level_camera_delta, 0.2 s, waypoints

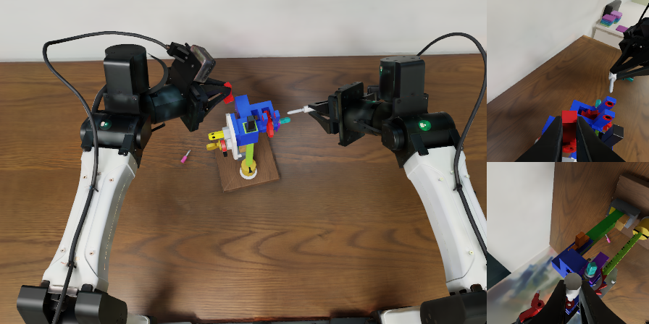R 141 636 369, -62 61 49, 17 72 -68, 11. L -35 580 377, 81 35 47, 54 -13 -83, 10. Camera 932, 0 93 38, 100 0 0

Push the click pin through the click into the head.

R500500500500500500489 L579498473541538506490
